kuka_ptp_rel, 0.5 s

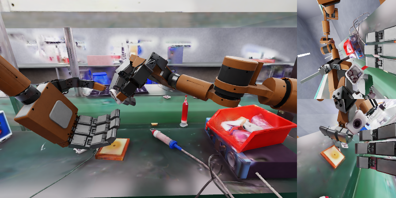R joints 23 77 2 -85 18 26 123, 504 91 211, -49 49 -72, -86 -18 47, 37, tips -135 -51 132, -144 -103 130, -111 -122 127, -89 -148 114. L joints -80 63 -145 101 -145 -67 35, 472 133 213, 2 -91 41, -35 -39 -85, 68, tips -131 54 133, -162 133 129, -136 159 128, -111 184 116. Torso joints 205. Base. Camera 72 1 364, 94 0 -35, 0 -100 0

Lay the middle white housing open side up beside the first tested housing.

R: GRIP(36.0)
L: PTP_REL {A1 2.02, A2 3.78, A3 -0.95, A4 -3.85, A5 -0.61, A6 0.35, A7 -0.01}
L: GRIP(67.8)
SET_base({forward 0.0, left 0.0, turn_left 0.07})
